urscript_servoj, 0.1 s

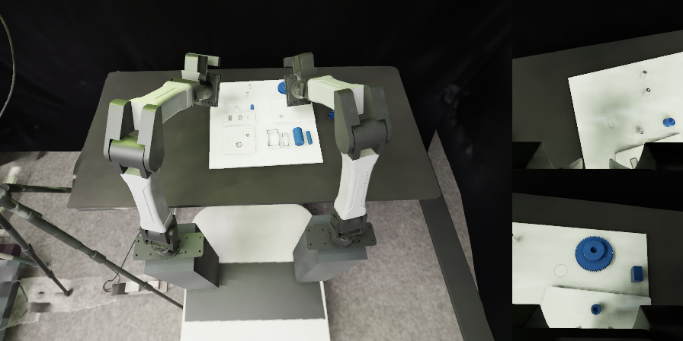R joints 11 112 76 -12 3 4, 473 -168 51, 65 7 -75, 10 -100 0, 30. L joints -15 109 77 -12 0 0, 470 122 84, 69 -19 -70, -26 -97 0, 30. Camera -192 2 830, 46 -2 -89, -6 -100 -1
servoj([0.1863, 1.9619, 1.3256, -0.2176, 0.0542, 0.0687]) # right
rq_move(152) # right
servoj([-0.2678, 1.8989, 1.3359, -0.2148, -0.0040, -0.0018]) # left
rq_move(151) # left

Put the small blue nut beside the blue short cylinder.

servoj([0.1844, 1.9607, 1.3375, -0.2213, 0.0570, 0.0722]) # right
rq_move(154) # right
rq_move(152) # left
